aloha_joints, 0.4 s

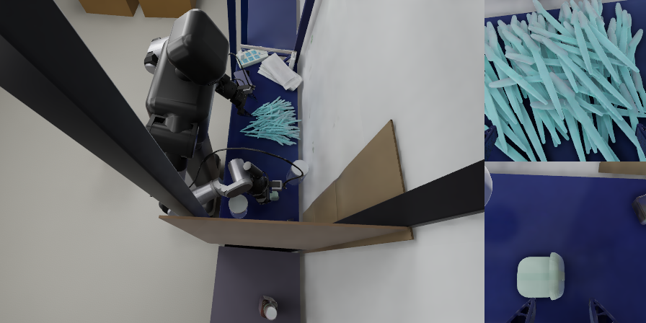R joints 2 -30 12 -130 -13 79 -66, 347 -255 84, 57 0 -82, 4 -100 3, 41. L joints 50 18 -12 -142 10 28 93, 239 217 113, 80 -13 -58, -15 -99 0, 103. Camera 235 -549 1176, -3 39 -92, 100 8 0
[0.877, 0.312, -0.217, -2.474, 0.173, 0.489, 1.617, 1.00, 0.039, -0.523, 0.209, -2.265, -0.227, 1.383, -1.149, 0.39]

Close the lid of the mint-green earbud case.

[0.877, 0.312, -0.217, -2.474, 0.173, 0.489, 1.617, 1.00, -0.009, -0.443, 0.375, -2.124, 0.073, 1.318, -1.122, 0.39]
